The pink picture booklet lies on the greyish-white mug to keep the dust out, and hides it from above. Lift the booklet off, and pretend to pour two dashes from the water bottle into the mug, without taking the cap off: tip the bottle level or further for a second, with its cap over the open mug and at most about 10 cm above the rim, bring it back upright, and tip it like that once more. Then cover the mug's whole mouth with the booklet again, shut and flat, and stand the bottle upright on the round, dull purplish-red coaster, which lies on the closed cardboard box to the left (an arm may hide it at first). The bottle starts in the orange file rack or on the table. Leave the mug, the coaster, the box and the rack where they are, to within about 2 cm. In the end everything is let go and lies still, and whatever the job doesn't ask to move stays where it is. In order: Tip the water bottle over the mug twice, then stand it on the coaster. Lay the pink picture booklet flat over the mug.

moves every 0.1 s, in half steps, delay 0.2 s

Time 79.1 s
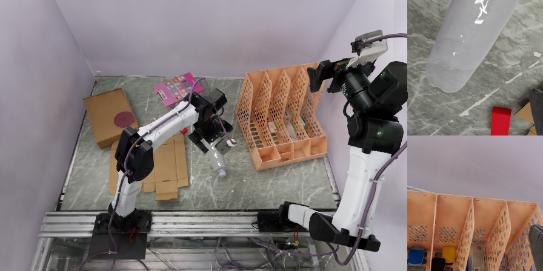C559 R587605374482501598596479518092 L515703369533594496425524439091

L499538496504528531500
L497532497506526527500
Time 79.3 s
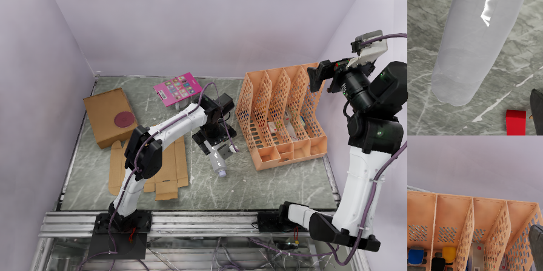C559 R587605374482501598596479518092 L518708370525597496417519448091

L501530496504526527500
L501532492502524526500
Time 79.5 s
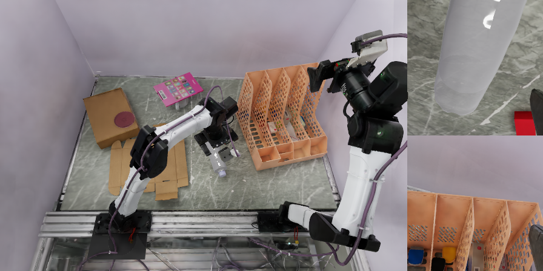C559 R587605374482501598596479518092 L519711370519598497413516453091

L499528491501520523500
L494524492499518521500
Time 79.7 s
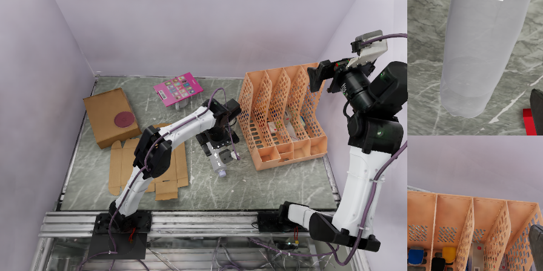C559 R587605374482501598596479518092 L520713371515599499410513458091

L492518491500516519500
L494516492498516518500
